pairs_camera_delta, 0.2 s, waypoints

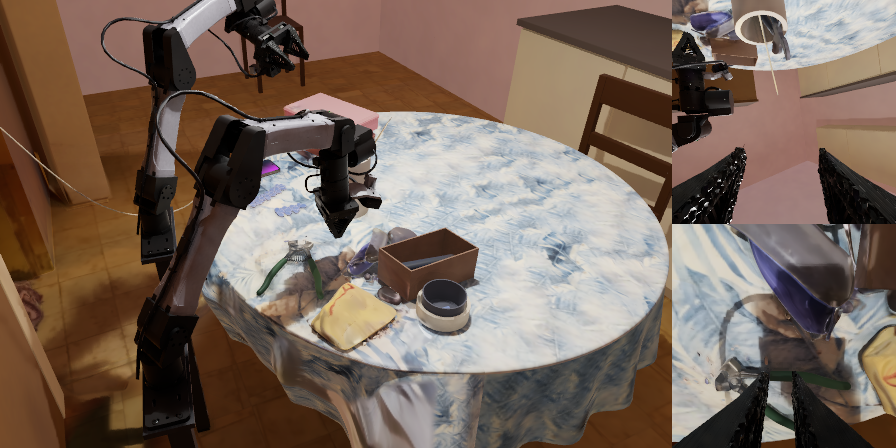R 1 15 1167, 3 80 60, 38 55 -74, 21. L -92 -390 1282, 80 59 -12, 53 -60 59, 60. Camera 770, 0 -82 -57

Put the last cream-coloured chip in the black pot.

R: position x=-27 y=+5 z=+32 rotation rx=+2.4 ry=+0.4 rz=-1.0 grip=+1 | L: position x=+0 y=+0 z=+0 grip=-1
